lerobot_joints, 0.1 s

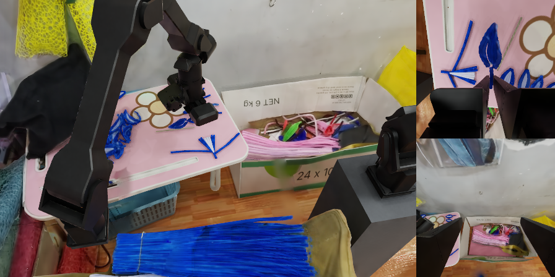R joints 1 70 74 -44 0 0, 353 -270 476, 77 1 -64, 2 -100 0, 86. L joints -32 140 86 -36 -1 -140, 354 53 75, 1 0 -100, 95 31 1, 4. Camera -276 112 712, 64 -10 -76, -17 -99 -1
{"right_j1.pos": 0.5, "right_j2.pos": 69.8, "right_j3.pos": 74.3, "right_j4.pos": -44.3, "right_j5.pos": -0.2, "right_j6.pos": -0.1, "right_grip.pos": 100, "left_j1.pos": -32.0, "left_j2.pos": 139.5, "left_j3.pos": 86.0, "left_j4.pos": -36.2, "left_j5.pos": -0.5, "left_j6.pos": -140.4, "left_grip.pos": 4}

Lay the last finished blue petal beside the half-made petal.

{"right_j1.pos": 0.5, "right_j2.pos": 69.8, "right_j3.pos": 74.3, "right_j4.pos": -44.3, "right_j5.pos": -0.2, "right_j6.pos": -0.1, "right_grip.pos": 100, "left_j1.pos": -36.6, "left_j2.pos": 150.2, "left_j3.pos": 104.3, "left_j4.pos": -43.6, "left_j5.pos": -0.5, "left_j6.pos": -139.8, "left_grip.pos": 0}
